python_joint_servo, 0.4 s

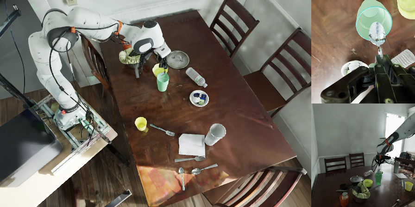R joints 0 12 -24 -119 -4 144 36, 578 -274 259, 16 -22 -96, 82 57 1, 9. Camera -47 -800 1296, 33 32 -89, 71 -71 1
arm.servo_j([-0.001, 0.205, -0.421, -2.073, -0.074, 2.506, 0.635])
arm.gripper.move(0.009)

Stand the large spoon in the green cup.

arm.servo_j([-0.023, 0.338, -0.398, -2.073, -0.028, 2.629, 0.624])
arm.gripper.move(0.000)
